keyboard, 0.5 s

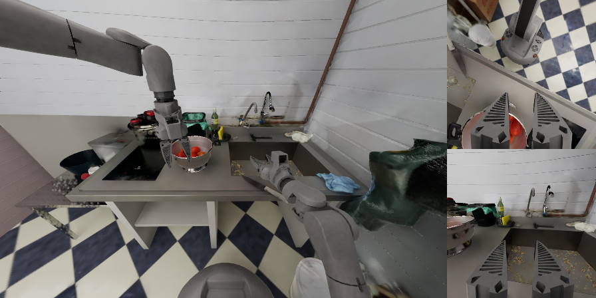R 192 394 531, -14 24 96, 99 0 14, 75. L -178 323 407, 0 100 0, -88 0 -47, 70. Base. Camera 514, 1 54 84, 100 -1 0

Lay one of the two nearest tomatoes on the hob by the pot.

R> z2 B 25 -5 0.0
